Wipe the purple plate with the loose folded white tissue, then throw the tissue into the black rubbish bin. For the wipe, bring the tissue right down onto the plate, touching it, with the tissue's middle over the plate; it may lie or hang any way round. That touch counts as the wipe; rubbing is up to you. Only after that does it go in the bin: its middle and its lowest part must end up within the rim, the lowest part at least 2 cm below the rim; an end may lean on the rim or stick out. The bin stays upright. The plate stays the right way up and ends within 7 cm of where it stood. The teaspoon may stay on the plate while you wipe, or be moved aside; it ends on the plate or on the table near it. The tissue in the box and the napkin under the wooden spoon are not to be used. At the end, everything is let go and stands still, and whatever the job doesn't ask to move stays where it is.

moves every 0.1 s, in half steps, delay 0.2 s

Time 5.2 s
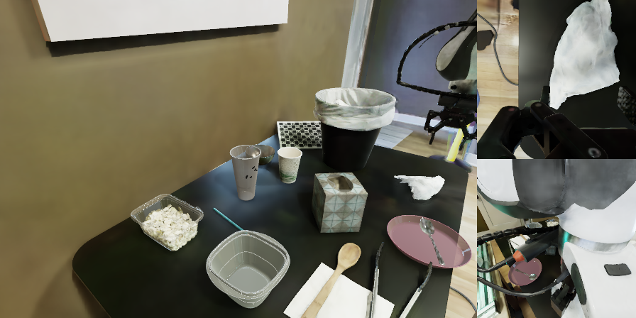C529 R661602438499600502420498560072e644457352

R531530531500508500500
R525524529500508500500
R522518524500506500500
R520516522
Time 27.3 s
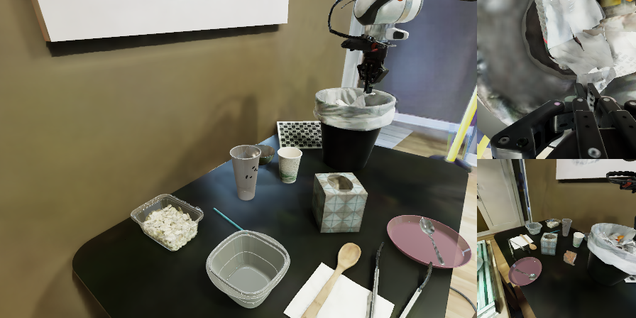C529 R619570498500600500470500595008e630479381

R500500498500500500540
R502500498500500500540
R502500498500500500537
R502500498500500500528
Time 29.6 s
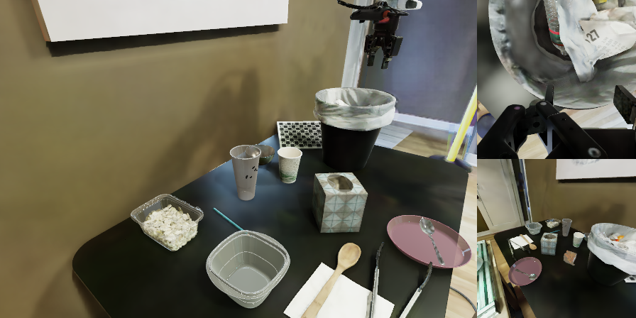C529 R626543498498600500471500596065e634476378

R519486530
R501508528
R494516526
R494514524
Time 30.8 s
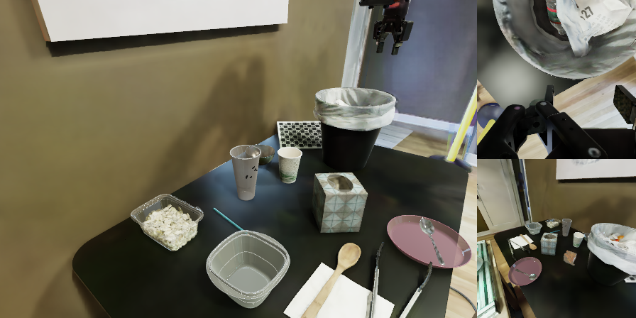C529 R631538502501600500470500595065e635481383

R500502496
R500502496
R500502496
R500502496
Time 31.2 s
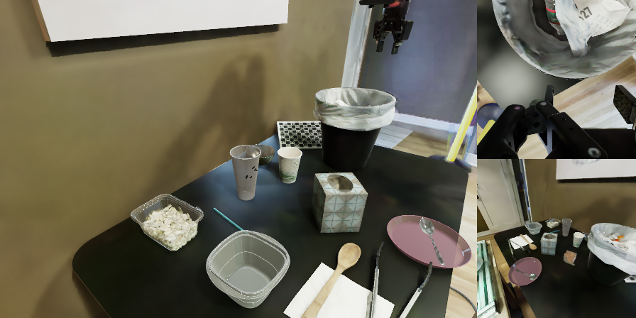C529 R631538502500600500470500595065e635481383

R500502496
hold
hold
hold
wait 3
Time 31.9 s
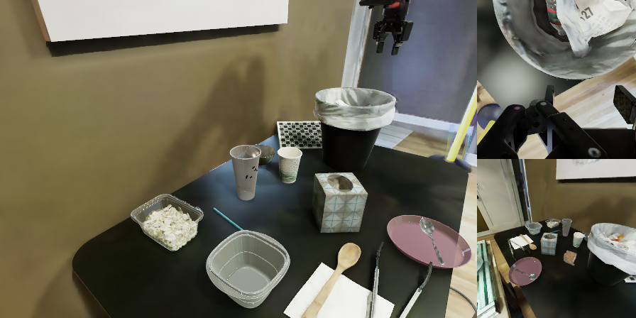C529 R631538502500600500470500595065e635481383

hold
hold
hold
hold
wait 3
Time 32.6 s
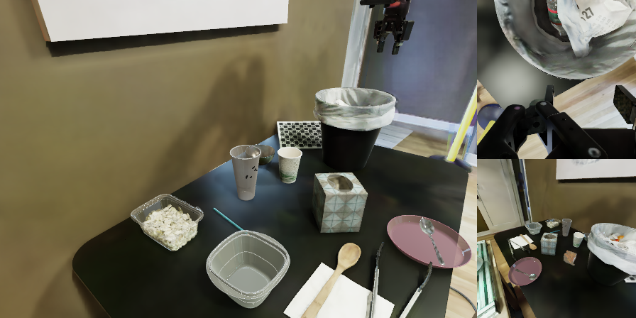C529 R632538501500600500470500595065e635481383

hold
hold
hold
hold
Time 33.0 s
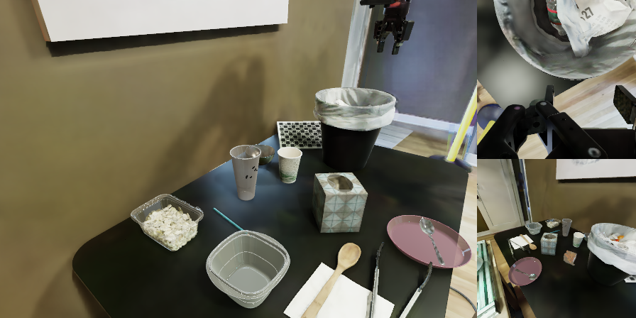C529 R632538502500600500470500595065e635481383

done
